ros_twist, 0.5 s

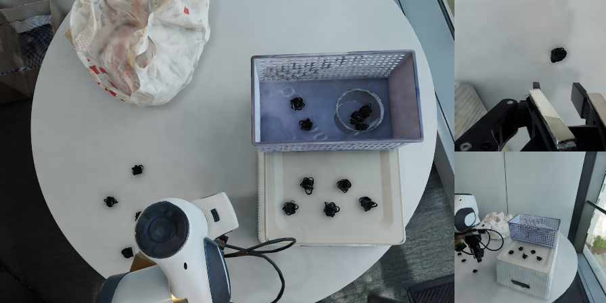R 449 108 97, 0 1 -100, 42 91 1, 40. Camera 447 -10 933, 19 6 -98, -2 -100 -7

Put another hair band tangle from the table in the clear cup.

twist: {linear: {x: -0.017, y: 0.028, z: -0.097}, angular: {x: 0.00, y: 0.00, z: 0.00}}
gripper: {position: 0.040}
